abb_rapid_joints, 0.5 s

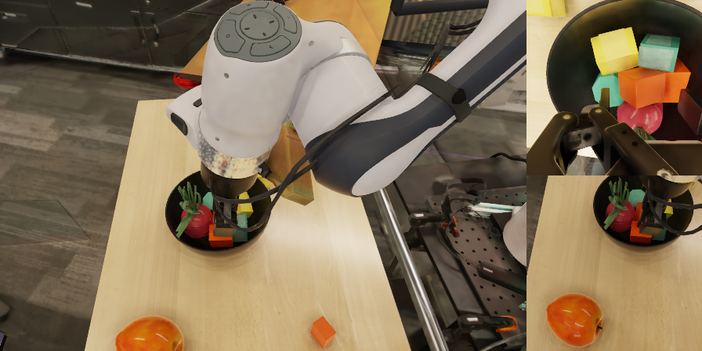R joints -1 14 2 -118 -21 139 19, 623 -24 73, 16 -22 -96, 6 97 -22, 66. Camera 594 339 552, -7 -66 -75, -99 10 0
MoveAbsJ [-1.4,14.0,2.5,-117.6,-20.9,139.3,18.8], vmax, fine, tool0;
g_MoveTo 65.6;

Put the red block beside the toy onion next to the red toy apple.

MoveAbsJ [-1.5,16.0,2.2,-117.0,-21.4,140.7,19.1], vmax, fine, tool0;
g_MoveTo 25.4;
